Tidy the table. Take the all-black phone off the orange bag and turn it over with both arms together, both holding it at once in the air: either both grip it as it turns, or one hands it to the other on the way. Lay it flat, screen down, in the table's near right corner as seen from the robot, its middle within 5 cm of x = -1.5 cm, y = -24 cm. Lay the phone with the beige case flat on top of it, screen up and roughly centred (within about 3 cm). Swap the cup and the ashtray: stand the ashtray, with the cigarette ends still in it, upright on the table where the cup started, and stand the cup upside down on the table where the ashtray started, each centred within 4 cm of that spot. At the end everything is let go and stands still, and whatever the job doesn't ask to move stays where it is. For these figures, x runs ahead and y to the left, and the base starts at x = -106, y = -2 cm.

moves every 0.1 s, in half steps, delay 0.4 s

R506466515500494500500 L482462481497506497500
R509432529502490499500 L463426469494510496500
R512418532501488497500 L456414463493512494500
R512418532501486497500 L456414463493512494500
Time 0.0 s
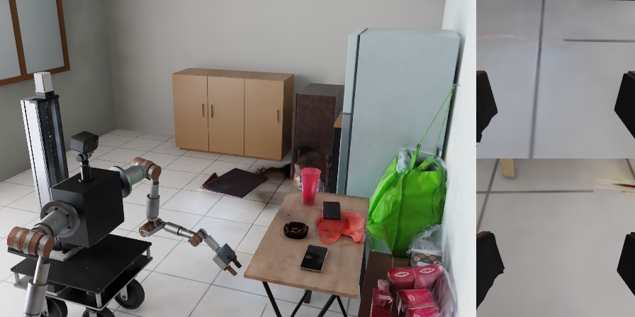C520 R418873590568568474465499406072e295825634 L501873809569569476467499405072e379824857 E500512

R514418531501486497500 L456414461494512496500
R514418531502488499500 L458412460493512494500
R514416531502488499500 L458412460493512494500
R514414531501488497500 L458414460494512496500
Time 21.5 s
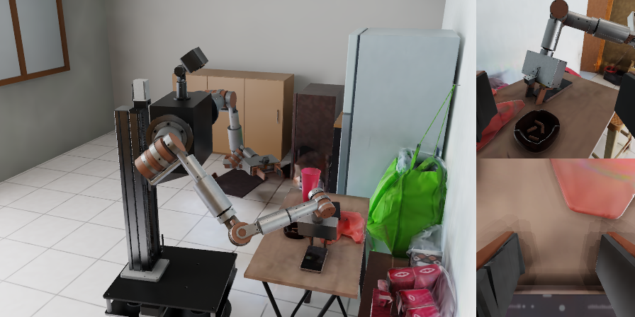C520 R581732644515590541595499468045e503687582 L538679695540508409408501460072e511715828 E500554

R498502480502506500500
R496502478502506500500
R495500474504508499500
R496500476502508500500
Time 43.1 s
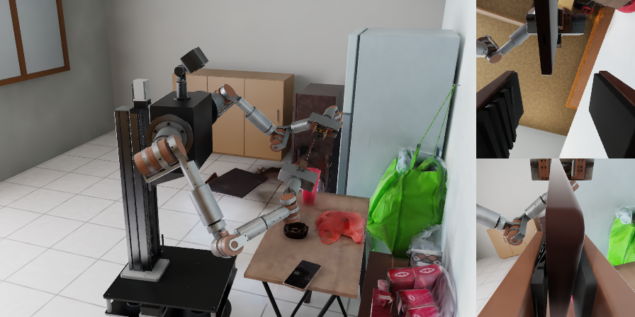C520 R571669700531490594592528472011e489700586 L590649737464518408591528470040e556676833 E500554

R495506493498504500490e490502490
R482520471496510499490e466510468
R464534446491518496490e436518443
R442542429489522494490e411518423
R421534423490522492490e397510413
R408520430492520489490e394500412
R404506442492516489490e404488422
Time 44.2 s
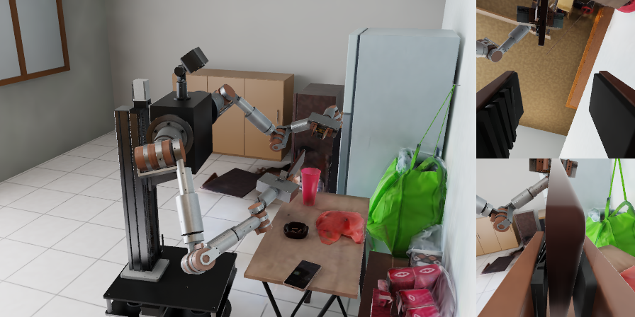C520 R552675682550494586586517451011e466703566 L590649738464518408591528470040e556675834 E500554

hold
hold
hold
hold
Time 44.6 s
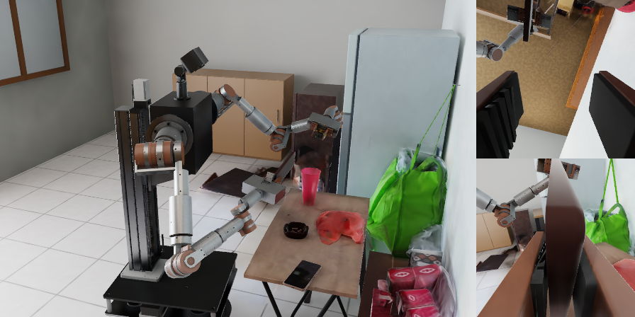C520 R542675677554494584584513447011e456701558 L590649737464518408591528469040e557675833 E500554

R502502498500502498490e495504505
R509508496499508494490e483512515
R517518491495518487490e467524529
R521526484492526481490e449532540
R522536476488534480490e431536554
R522548465483544477490e413538565
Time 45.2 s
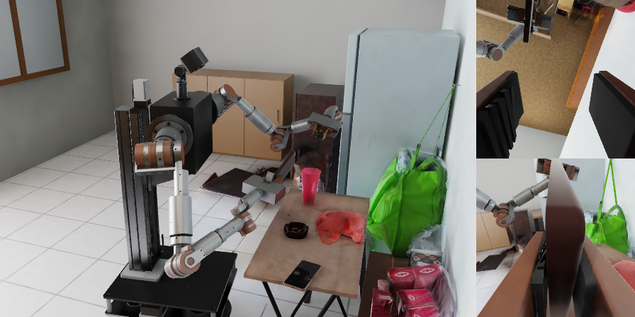C520 R543675677555493583583512446011e454702559 L590649737464518408591528469040e557675833 E500554

R518556454477550476490e398534576
R506566444470554481490e386524584
R493568430460560481490e375514595
R477574421455562486490e366500600
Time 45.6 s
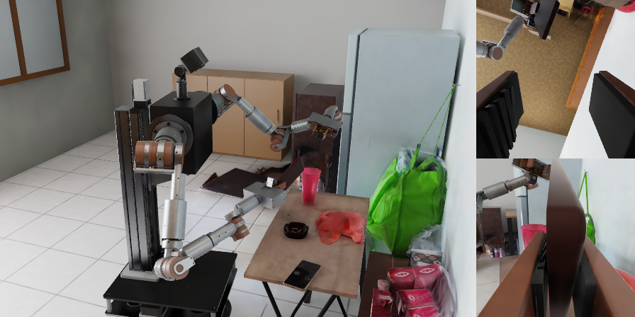C520 R548681672571489570570493429011e443708569 L590649737464518408591528469040e557675833 E500554

R460576414446562492490e367482604
R441576411438560497490e369466606
R425570416435556502490e377452604
R414562422430552509490e389442602
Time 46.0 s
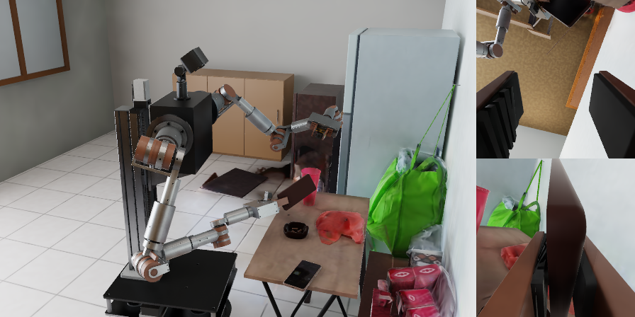C520 R549694659592489538532463413011e419713587 L590649737464518408591528469040e557675833 E500554

R408550432431546513490e402434598
R408540442436540516490e417430591
R412530453440534517490e434432581
R420520466448526518490e448436569
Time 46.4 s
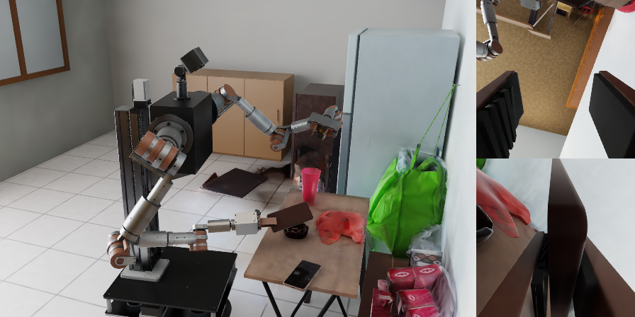C520 R536707641600494499495424436011e394706608 L590649737464518408591528470040e557675833 E500554

R435514478458520516490e461446554
R452508484470514512490e475460541
R472506493483508507490e486476523
R489502498493502503490e496490509
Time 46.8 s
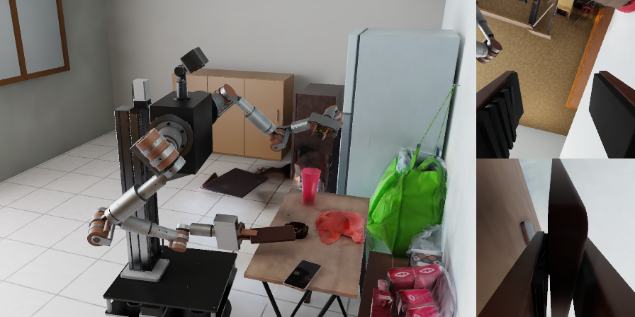C520 R518714629596497473492402481011e378693626 L590649737464518408591528470040e557675833 E500554

hold
hold
hold
hold
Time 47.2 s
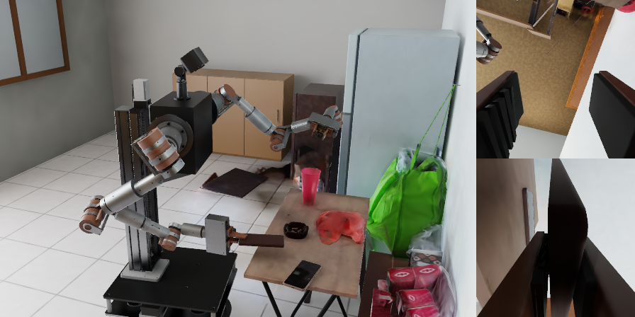C520 R510716627594498466498400500011e373686633 L590649737464518408591528470040e557675833 E500554

R502520498e507510497
R508564490e526534487
R515592481e541550478
R515574481e535542481
R508530490e519520492
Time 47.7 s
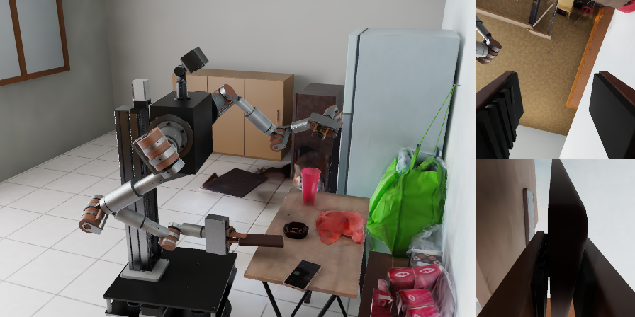C520 R509717626594498466498400501011e373686633 L590649737464518408591528470040e557675833 E500554

R504504497
R500498500
hold
hold
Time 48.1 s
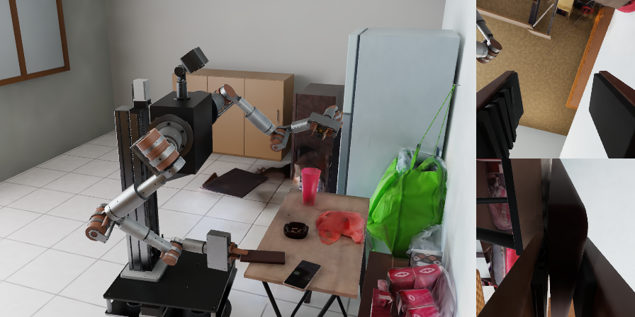C520 R511732623594498465499400501011e379693630 L590649737464518408591528470040e557675833 E500554

hold
R500500500500500500539
R500500500500502500539
R500500502500500500525
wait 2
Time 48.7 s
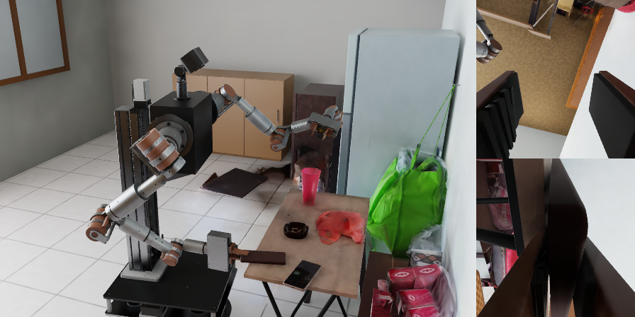C520 R512732623594498465498400501018e379693630 L590649737464518408591528470040e557675833 E500554

hold
hold
R488498502
R477496506
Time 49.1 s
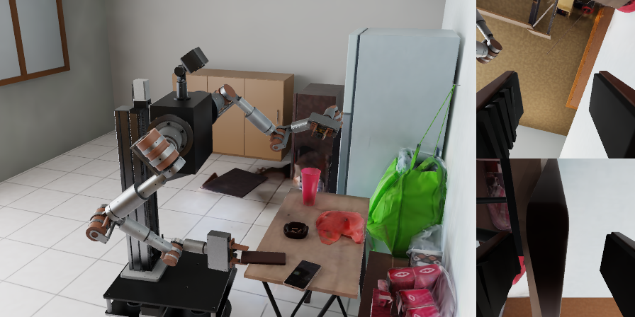C520 R512731623594498465498400502050e379693630 L590649737464518408591528470040e557675833 E500554

R473496509
R473496509
R473496509e488492480
R483500505e494500477
R483500507
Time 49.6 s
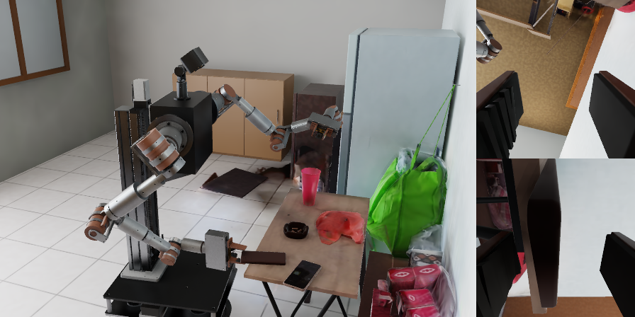C520 R508731624594498465498400502050e377692629 L590649737464518408591528470040e557675833 E500554

R477496506
R473496507
R473496509
R473498509e490492481
